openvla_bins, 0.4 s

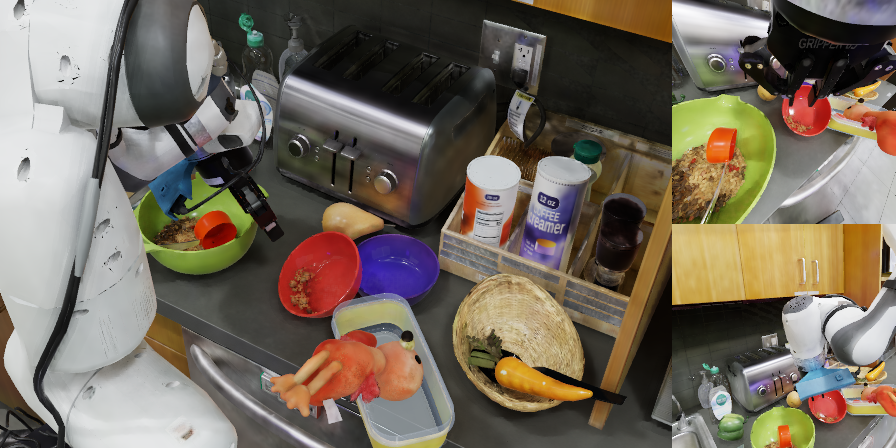R -95 3 1248, 43 67 61, 41 46 -79, 30. Camera 978, 0 -74 -68

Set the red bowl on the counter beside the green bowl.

150 121 147 158 186 157 89
